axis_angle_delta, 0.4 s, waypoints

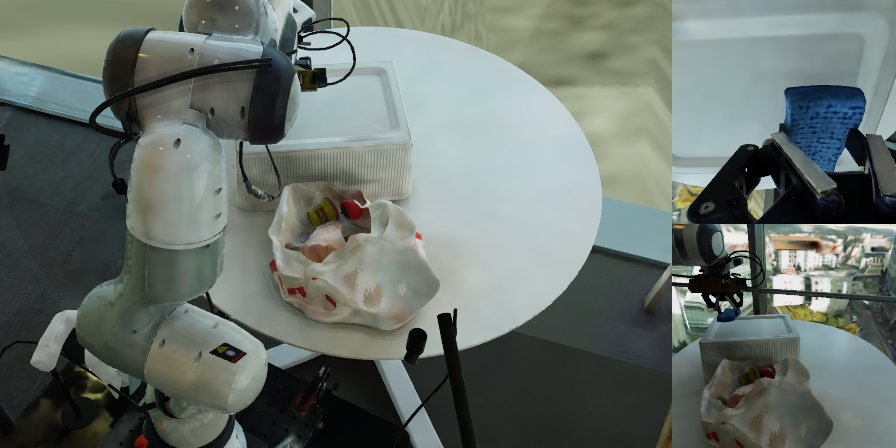R 632 259 224, 29 15 -95, -53 85 -3, 55. Camera -307 -410 1200, 55 31 -77, 50 -87 1

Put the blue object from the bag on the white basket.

position: 1.9 3.3 -2.2; rotation: 0.60 -0.38 0.70 6.0; gripper: 1.5
